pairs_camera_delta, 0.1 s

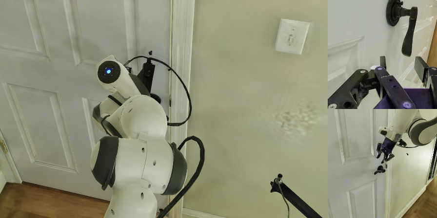R -124 -63 1779, 9 12 99, -17 98 -11, 48. Camera 1538, 0 -63 -77

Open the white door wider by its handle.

position x=+5 y=+24 z=-20 rotation rx=-2.5 ry=+1.8 rz=+1.7 grip=+1
